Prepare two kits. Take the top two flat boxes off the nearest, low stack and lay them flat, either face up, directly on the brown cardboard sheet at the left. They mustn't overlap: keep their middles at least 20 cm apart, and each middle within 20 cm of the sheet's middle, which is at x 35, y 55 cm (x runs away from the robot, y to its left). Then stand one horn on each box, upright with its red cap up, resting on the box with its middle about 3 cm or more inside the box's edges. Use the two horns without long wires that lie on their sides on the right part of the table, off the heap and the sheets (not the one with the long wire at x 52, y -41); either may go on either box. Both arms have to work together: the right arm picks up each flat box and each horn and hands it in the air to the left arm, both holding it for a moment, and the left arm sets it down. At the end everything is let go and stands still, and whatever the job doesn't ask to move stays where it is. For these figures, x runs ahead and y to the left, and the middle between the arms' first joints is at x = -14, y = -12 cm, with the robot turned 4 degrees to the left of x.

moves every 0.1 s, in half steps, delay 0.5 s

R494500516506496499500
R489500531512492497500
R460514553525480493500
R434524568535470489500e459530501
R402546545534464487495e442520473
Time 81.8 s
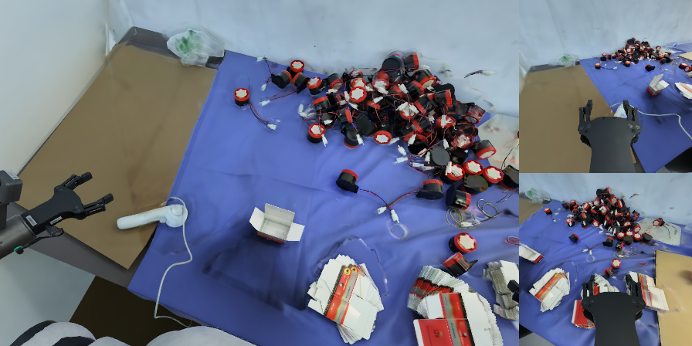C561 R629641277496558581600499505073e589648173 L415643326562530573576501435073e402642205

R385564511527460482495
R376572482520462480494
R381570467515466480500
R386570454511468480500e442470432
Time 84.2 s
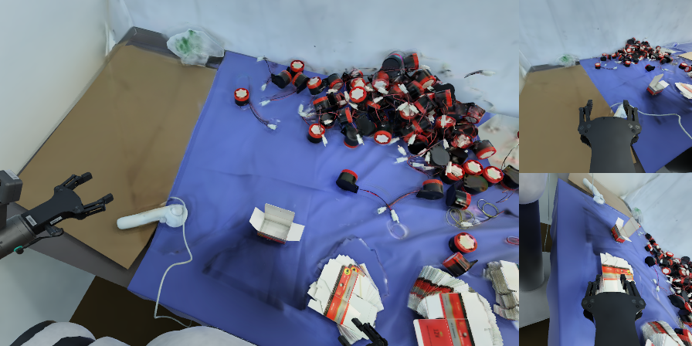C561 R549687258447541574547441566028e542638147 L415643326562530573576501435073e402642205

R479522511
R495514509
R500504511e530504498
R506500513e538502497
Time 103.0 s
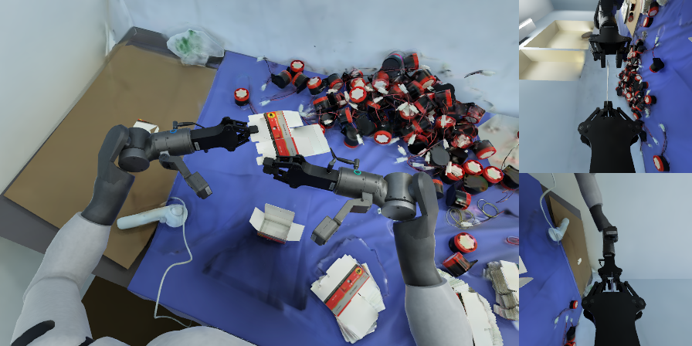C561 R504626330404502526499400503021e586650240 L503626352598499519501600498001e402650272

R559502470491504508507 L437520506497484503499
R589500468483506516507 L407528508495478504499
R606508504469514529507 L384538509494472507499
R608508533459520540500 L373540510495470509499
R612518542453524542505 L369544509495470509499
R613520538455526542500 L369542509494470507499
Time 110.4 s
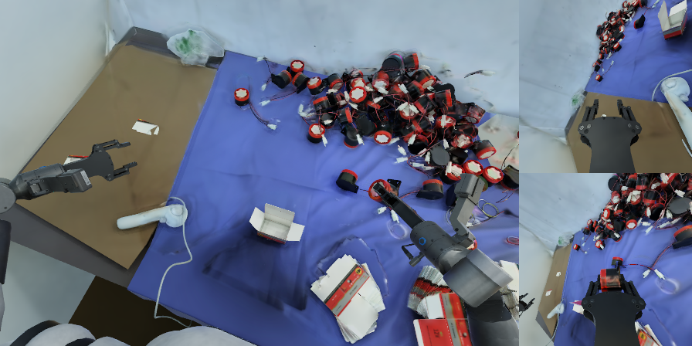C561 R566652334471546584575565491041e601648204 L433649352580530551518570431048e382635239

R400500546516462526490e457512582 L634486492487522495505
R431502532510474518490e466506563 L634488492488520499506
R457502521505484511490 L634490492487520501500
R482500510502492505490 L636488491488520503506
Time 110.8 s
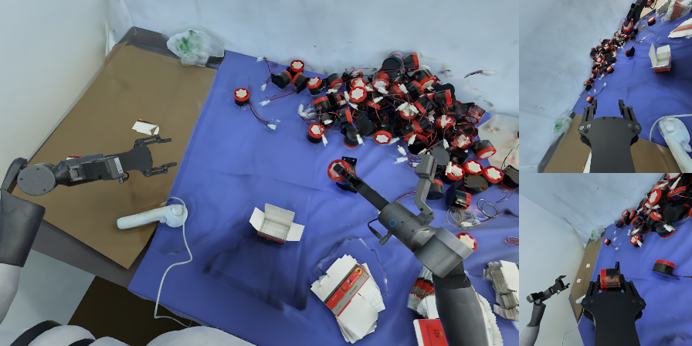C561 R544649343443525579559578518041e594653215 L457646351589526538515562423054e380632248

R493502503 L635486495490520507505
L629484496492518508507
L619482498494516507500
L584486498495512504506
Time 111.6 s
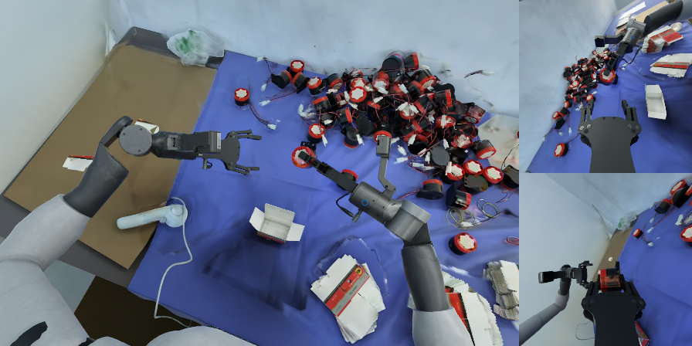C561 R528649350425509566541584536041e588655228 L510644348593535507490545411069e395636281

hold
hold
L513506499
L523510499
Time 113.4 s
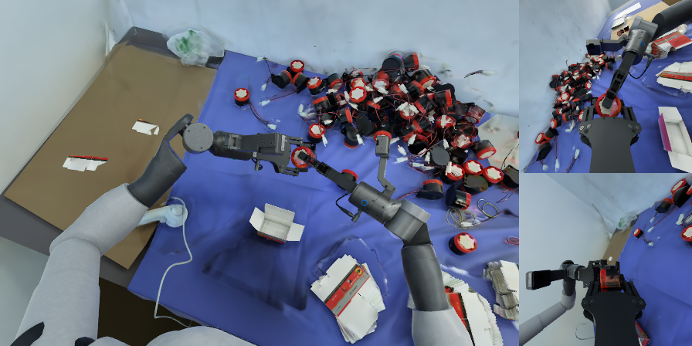C561 R528649350425509566541584536041e588655228 L532650348593536505487544411052e413644291

hold
hold
R501500502500502500527
R501500502500502500527
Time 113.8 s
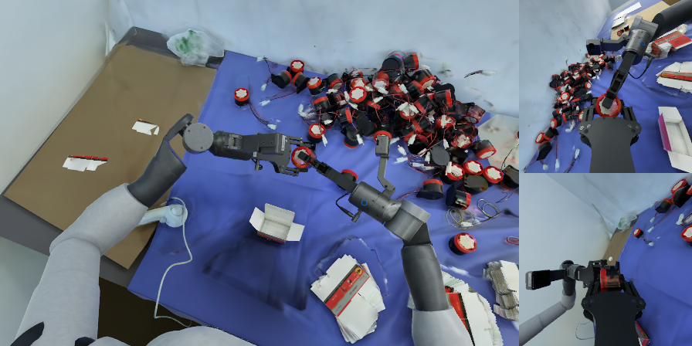C561 R528649350425509566541584536042e588655228 L532649348593537505488544411052e413644291

R500500500500500500523
R499500498500500500506 L499504503
L499504503
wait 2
R511500491 L484498509
R522498480 L469496514
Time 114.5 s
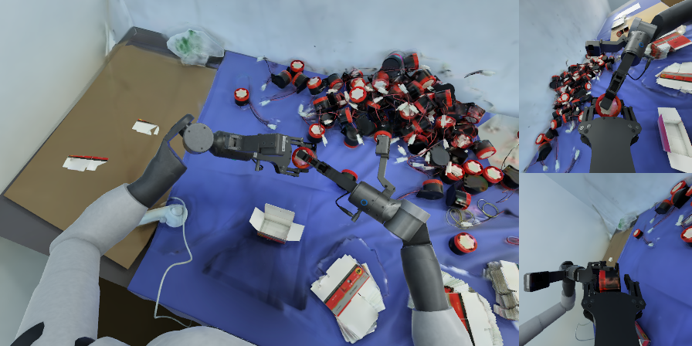C561 R528649350426508566541584536066e588655228 L532649347593536505487544411052e413644291

R551496458499500498500 L430494530497492493490
R573492442498500496500 L400492541492484486490
R606498469493516479500 L375502555484468479490
R623504496488528462500 L370506557479458472490
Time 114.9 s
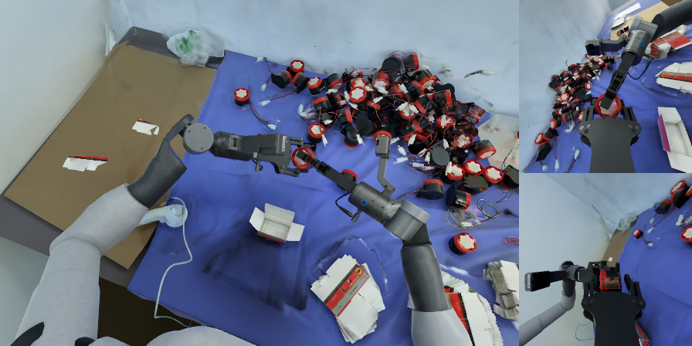C561 R529649350426508566541584536066e589654226 L532649347593536505487544411052e411643290

R630502508489530455500 L367520556475454474490
R631502510489530455500e531472491 L368522558475454478490e464516418
R630506508487528455500e531470495 L370524561474452485490e476514430
R630510507488524457500 L373522564473452488490
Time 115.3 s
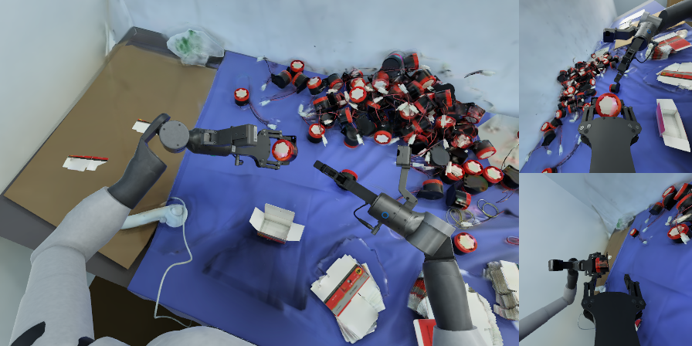C561 R543649342429515569548582531066e595652219 L514647355595527514502539408052e403643283

R631516504489522459495 L376526565473452492490
R633522501487520460495 L377528569472452497490
R630530493486516463495 L381530572471452504490
R629532491485514465500 L382530576470452507490
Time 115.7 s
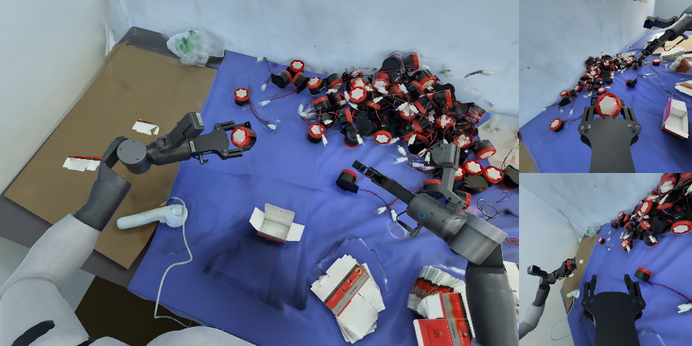C561 R574652344459545579579560508066e603645215 L485651369588516545542517411052e394645267

R628540488486512467500e533452494 L385530577469454509490
R627540486486510469500e530452493 L387530580469454514490
R626548478485506471500 L391528585467454519490e526496565
R621548478484504474500 L397530584465456520490e539492583
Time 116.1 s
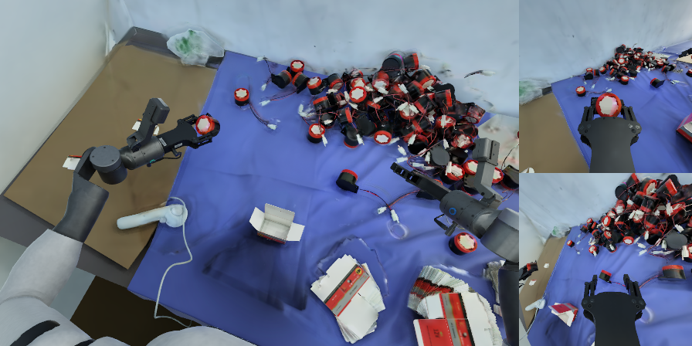C561 R601657343484560578593536492061e609637214 L460658384568528568571499429052e392645263

R615548474486502478500 L404532586467458519490
R602544475488500481500 L404538586466460522490
R574536481490500487500 L428556571480478513490
R547522488494500492500 L448568556493492505490
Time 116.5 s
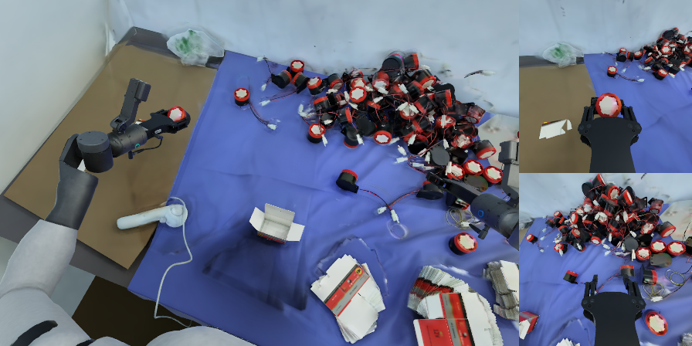C561 R623664341500568573598516485060e614630214 L439666397542550576589495454052e395644270

R522508495 L459584531
R509502496 L472574521
L487552510
L495536502
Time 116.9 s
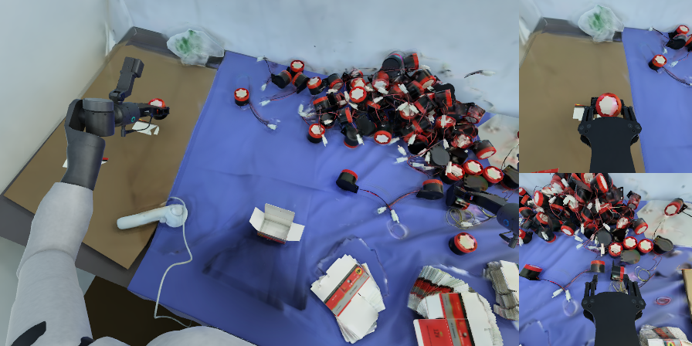C561 R643674336510574567599501484060e616625214 L419678415515570570598500479052e403640287

L501514502
L502504499
hold
hold
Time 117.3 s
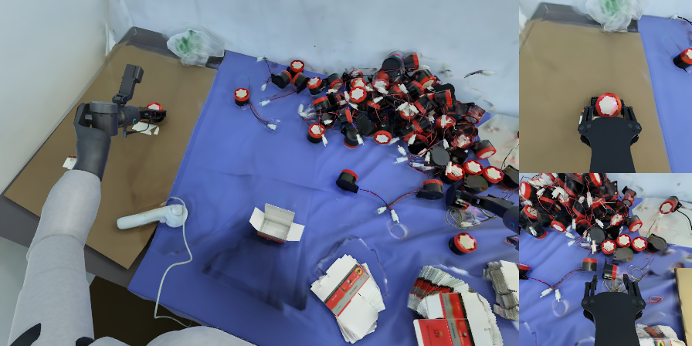C561 R645674335511574566599500484060e616624215 L414691418514571569598501480052e406638292

hold
hold
R502514504493506505500 L500504500
R503528507489510509500 L500508500
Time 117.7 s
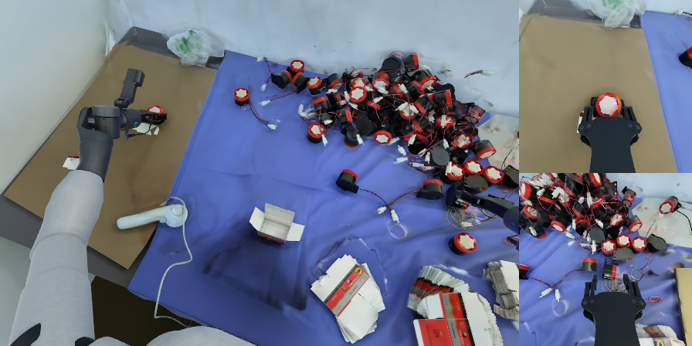C561 R645675335511575566599500483060e616625217 L415692418514571569598501480052e407638292

R503550516482518514500 L500508500499500498521
R506568519475524518500 L499506498500500500521
R502562525484514514500 L499504498500500500519
R506546528493506505500 L501498502500500500504
R509536520 L499496503
R501528517 L501496502
R503516507500500500460
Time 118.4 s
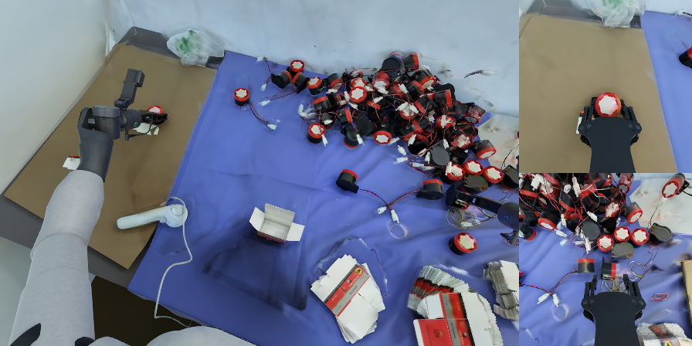C561 R646684337511583555596505472060e613626224 L415693418514571569598500480067e407638292

R501506502500500500460
R500500500500500500460
R500500500500500500460e504490500
R500500500500500500460e504490500
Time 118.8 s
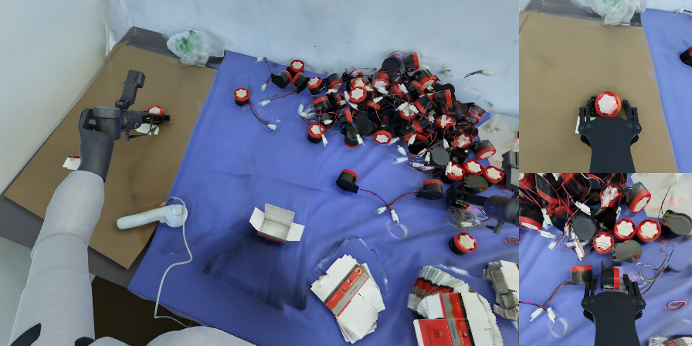C561 R647692342511585552595507470060e610627234 L415693418514571569598500480071e407638292

R502500499500500500460
hold
hold
hold
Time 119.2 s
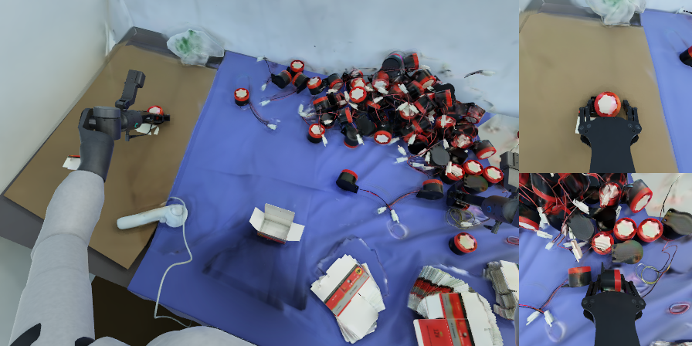C561 R647692342510584553595507470042e610627235 L415693418514571569598500480071e407638292

hold
hold
hold
R500486496501498497490 L498486495
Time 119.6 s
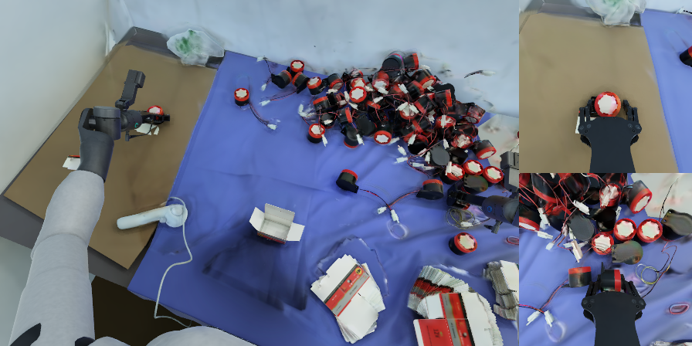C561 R647692342510584553595507470042e610626234 L415693418514571569598500480071e407638292

R498472490505494496490 L496472486
R493438479514484492490 L493438470
R489412470522476486490 L492416456
R467400480528468479490 L496392447504506500500
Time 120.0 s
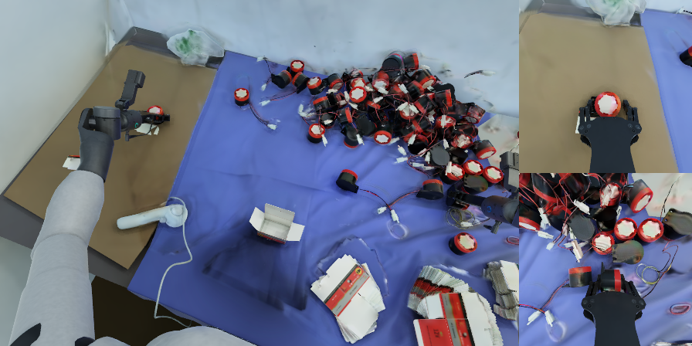C561 R647692342511584553595507470042e611626232 L415692418514571569598500480071e406638291

R436406493530460474490 L507388440505510498500
R409426511532456468490 L547402442512528493500
R396442522531456467490 L585418445519546488500
R383456523529456467490 L599436441519552488500
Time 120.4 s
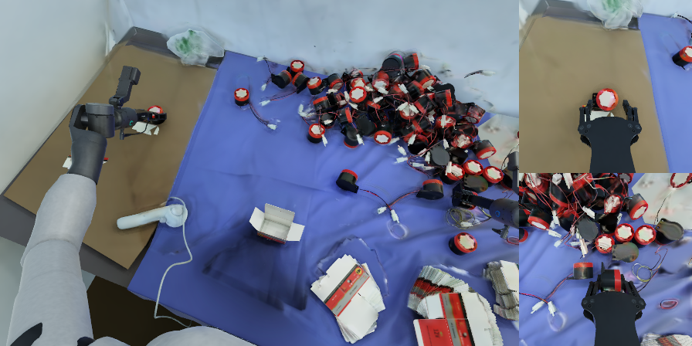C561 R647681338511579561598503479042e614624223 L413682412514571569598500480071e401638287

R387456521529458467490 L596438440517550488500
R388460518529458466490e495512483 L599444437515550489500
R387462517530456465490e493518490 L601444436514548492500
R384462514532456468490 L604448433512546493500
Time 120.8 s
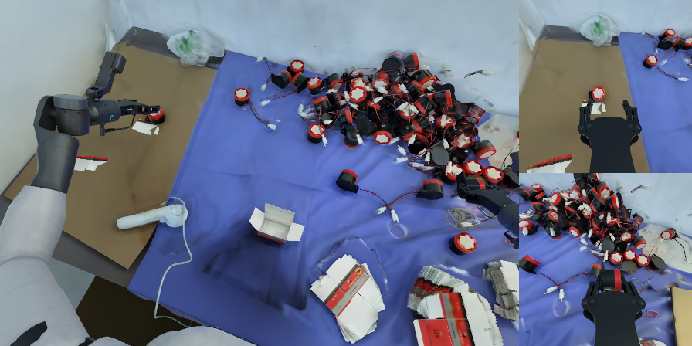C561 R629662341504557582597479509042e618620208 L426659400536562570590496457071e390634277

R387464510530458469490 L606450432510546493500
R383470507529458467490 L607456429509546496500
R383470507531458467490 L607456431510544498500
R384470505532458468490 L608460429509542500500
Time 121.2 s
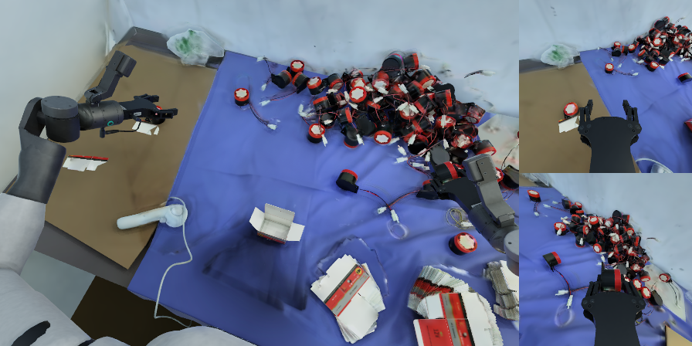C561 R607653345490538592582451529042e618621205 L447647387563551558569496428071e385629273

R385472502532458468490 L609462426507540501500
R384476499531458467490e485532531 L610466423505538502500
R385478496529458467490e483534536 L610470421504538505500
R386480493530458469490 L611476419503536507500
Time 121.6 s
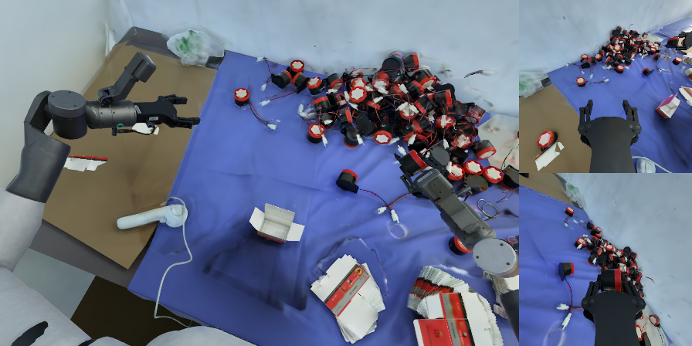C561 R587647347472524593559428536042e617623206 L466639375579546540546499411071e385626275

R388480492531460467490 L612478416503532507500e551514552
R386484489531460467490 L604484419502528510500
R382486486532458468490 L596486425500526511500
R391490485529460472490 L568490446500520509500
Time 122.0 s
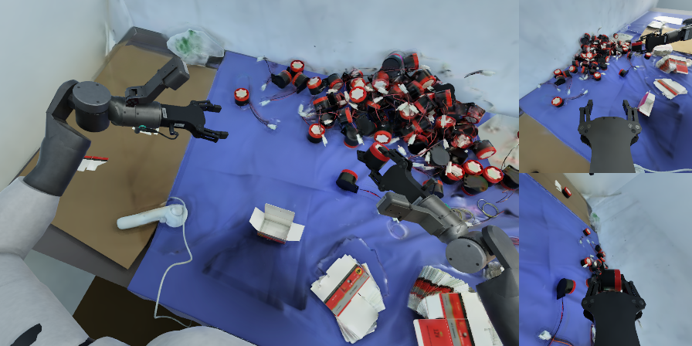C561 R563643346448514584528409532042e615627213 L487633359586548520520504402071e389626282

R399492483527464473490e472520551 L545492463500512504500
R430494489520476480490e477516536 L520496485
R456492495511486491490 L508498494
R482496499505494496490 Le494488501
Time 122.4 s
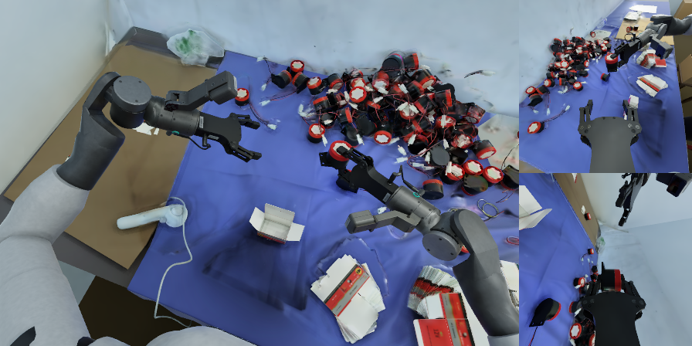C561 R540640344428511568497401513042e612631222 L507630344584554503501505400071e397628291

R491496500 Le494488501
hold
hold
hold
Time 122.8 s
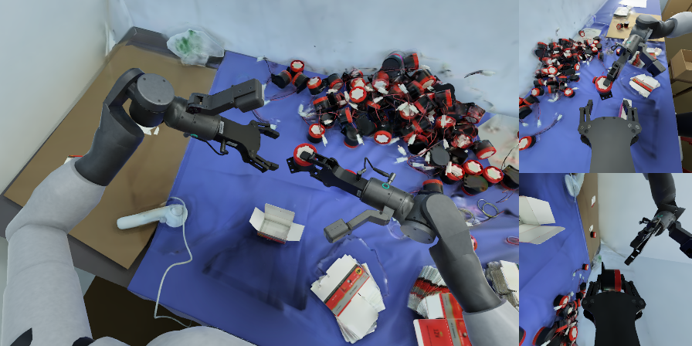C561 R525640341418514555481402497042e608634229 L512629340583556499496505400071e402627295

hold
hold
hold
hold
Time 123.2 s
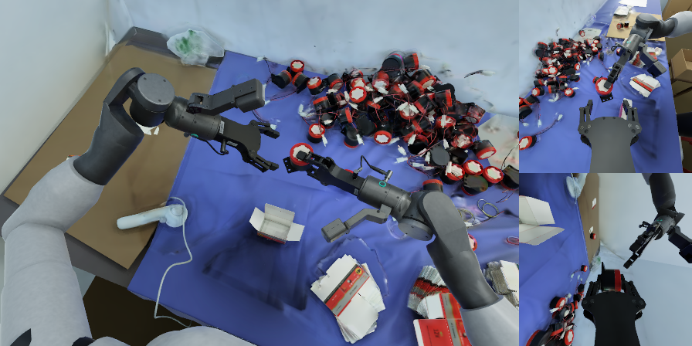C561 R524639341417514555481402497042e608634231 L513629340583556499496505400071e401626296

hold
L510506502
L521510504
L544522507
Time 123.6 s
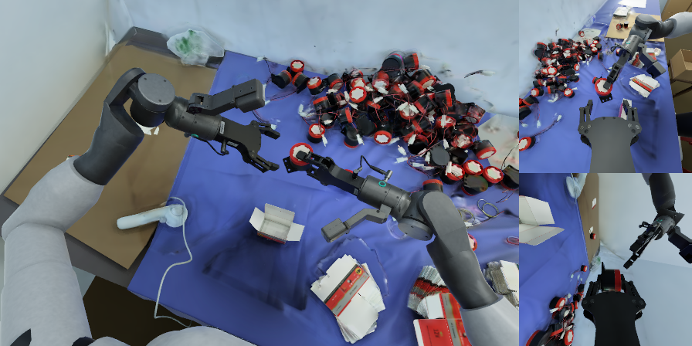C561 R524639341417514555481402496042e608634231 L513629340583556499495505400071e402627296

L561530510
L561532504
L553528501
L539522498
L530518498
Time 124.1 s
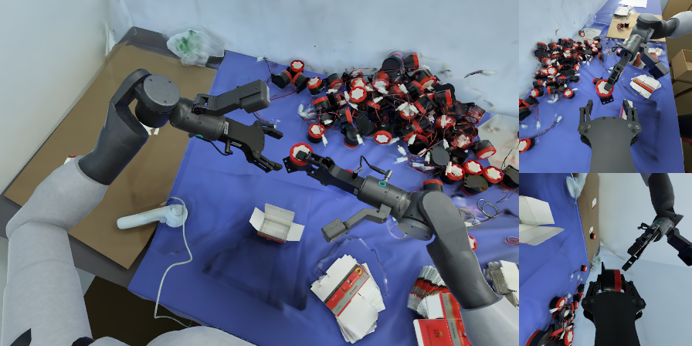C561 R524639341417514555481402496042e608634231 L517632341583556500496505400071e404628297

L514510498500502500460
L505504498500502500460
L502500499500500500460
L501500497500500500460
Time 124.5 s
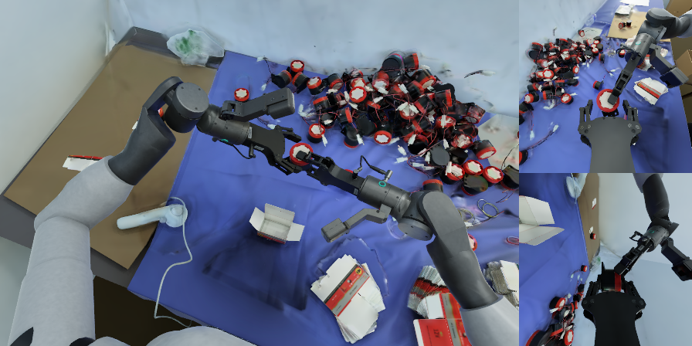C561 R524639341417514555481402496042e608634231 L528638342583556499496505400071e412631300

L501500497500500500460
L501500497500500500460
hold
hold
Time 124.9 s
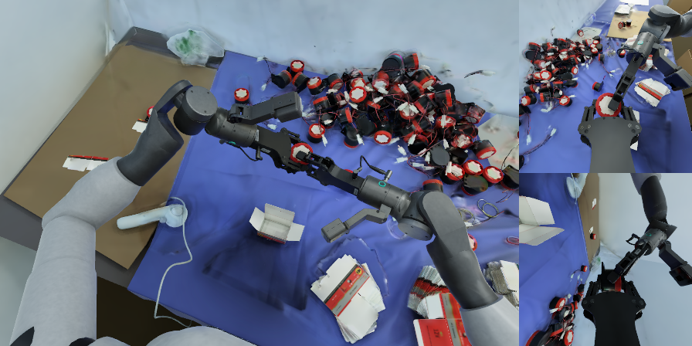C561 R524639341417514555481402496041e608634231 L529639342583556499495505400051e413632301

hold
hold
R502500499500500500526
R502500499500500500526
R500500500500500500523
R500500500500500500506
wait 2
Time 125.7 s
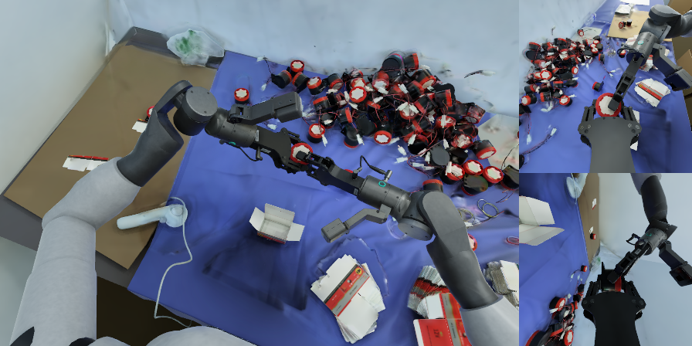C561 R524639341417514555481402496043e608634231 L529639342583556499496505400051e413632300

hold
R510500493 L485496506
R520498487 L473494512
R543494473 L436490528501492497490
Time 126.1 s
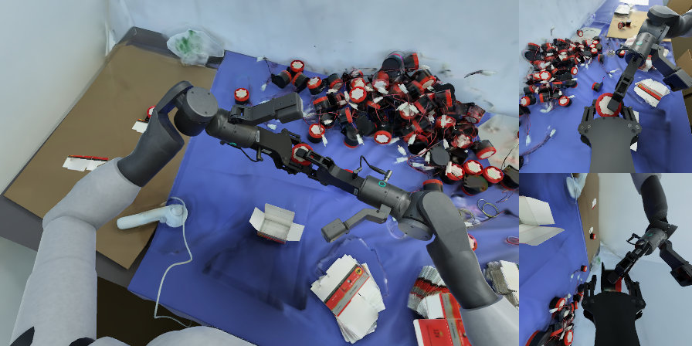C561 R524639341417514555481402496066e608633229 L529639341583556499495505400051e412632300

R559492459 L409488536501484497490
R570490454 L382496541500464496490
R567490453 L374502537501450493490
R549494468 L366514533500448496490
R531498480 L367516530498450496490
R512500488 L367520530498452496490e452516395
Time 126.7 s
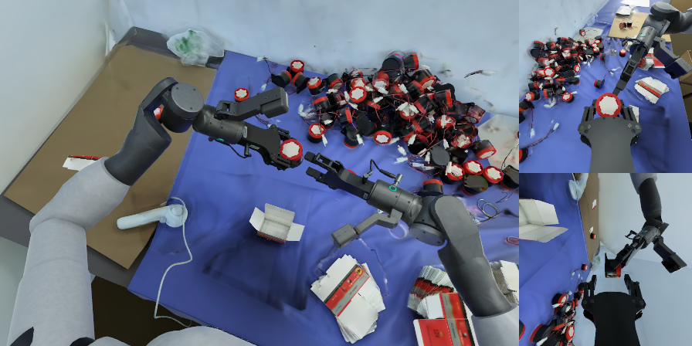C561 R532638336417514555481402496066e611631224 L518637346583555503500504400051e405631295

R505502496e497508493 L367524530497452497490e473530398
Re497510497 L367526530495452498490
L368526527495456498490
L369526529495458498490
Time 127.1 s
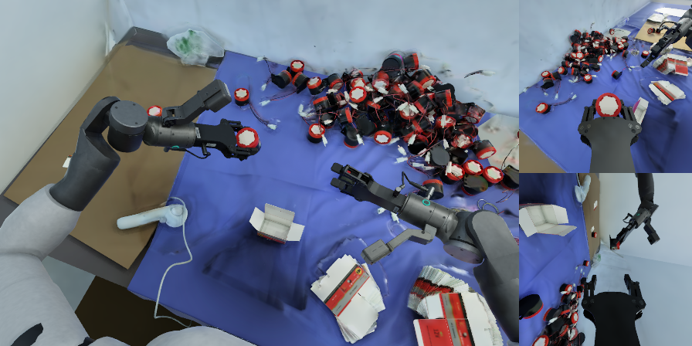C561 R542636329418514555481402496066e615627216 L489637355579550536540504408051e389633275

L367528530496458500490
L367530530496458500490
L368534527494460501490e498504455
L367536525492464501490e492492466
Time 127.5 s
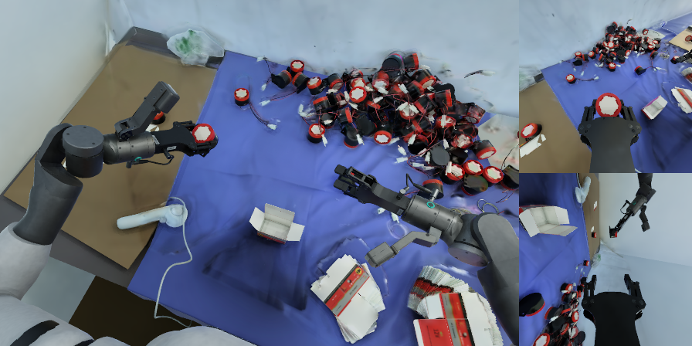C561 R543636329417514555481402496066e615627215 L462642361564551557567500425051e385638258

L367540525491466504490
L369542525491466504490
L371544524489468505490
L371546524489470505490e487482501
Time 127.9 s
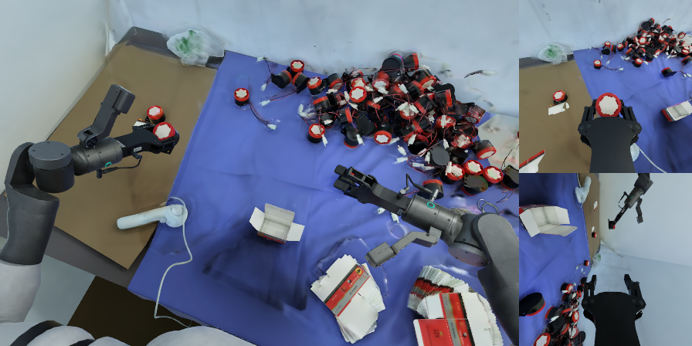C561 R543636329417514555481402496066e615627215 L436648367546553571585497447051e386641248

L371546524489472505490e483474505
L371550519487474506490
L373550519485474506490
L379556522486478508490
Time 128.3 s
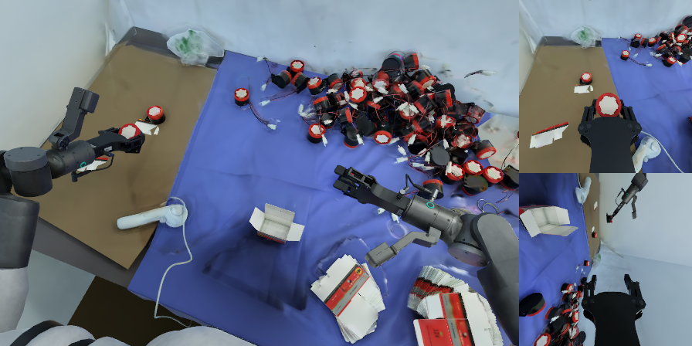C561 R543636329417514555481402496066e615627215 L413656371530559575594497465051e385640245

L386562524488482507490
L414576529493490503490
L440586533496494502490
L463582525
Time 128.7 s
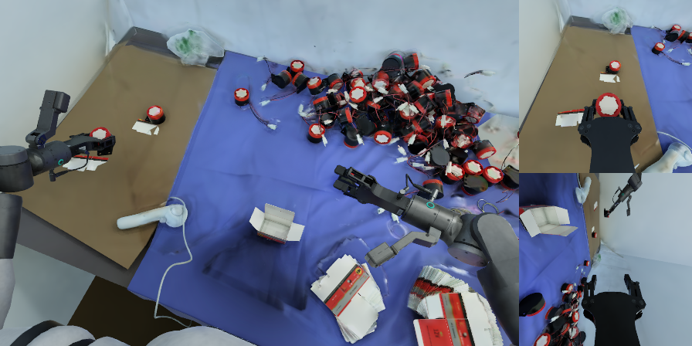C561 R543636329417514555481402496066e615627215 L385667376512567573599498485051e382635249

L475570518
L487546510
L495532502
L501514502
